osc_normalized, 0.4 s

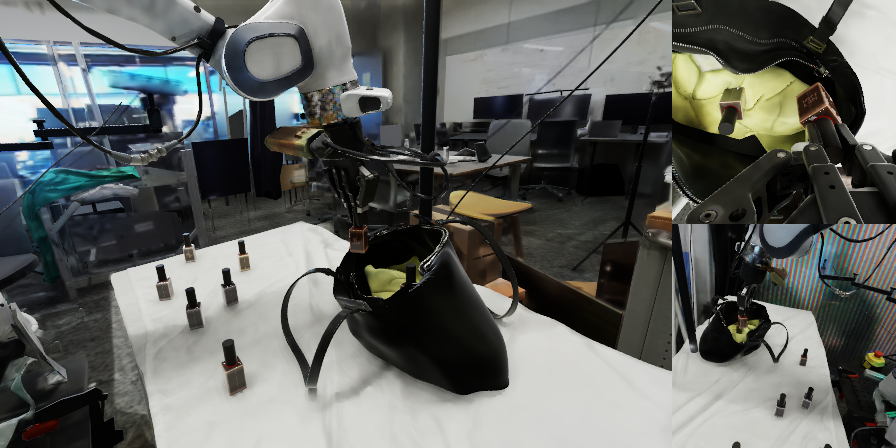R 656 -12 209, 22 0 -97, 2 100 0, 17. Camera 322 -469 389, 50 80 -32, 84 -55 -5

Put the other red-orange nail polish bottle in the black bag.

[0.097, -0.123, -0.181, -0.004, -0.001, -0.004, 0.99]
